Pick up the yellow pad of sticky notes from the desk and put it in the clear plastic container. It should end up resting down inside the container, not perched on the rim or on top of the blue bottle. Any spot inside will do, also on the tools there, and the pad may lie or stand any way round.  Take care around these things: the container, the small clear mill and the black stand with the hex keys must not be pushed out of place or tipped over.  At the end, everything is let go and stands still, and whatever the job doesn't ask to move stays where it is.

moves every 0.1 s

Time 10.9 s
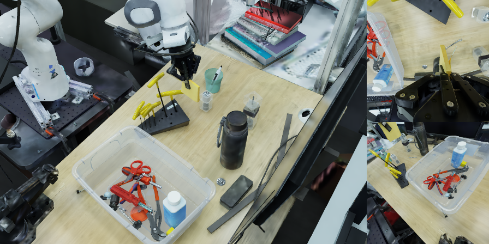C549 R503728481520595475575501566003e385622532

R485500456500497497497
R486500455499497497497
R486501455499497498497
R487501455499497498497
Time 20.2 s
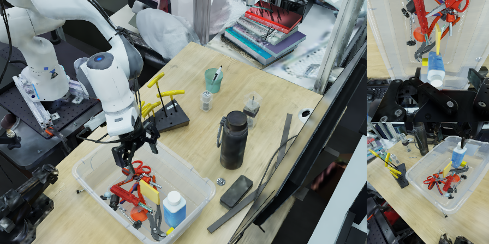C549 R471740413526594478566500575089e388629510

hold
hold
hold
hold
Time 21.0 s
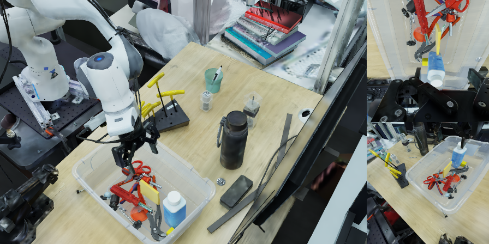C549 R471740413526594478566500575089e388629510

done
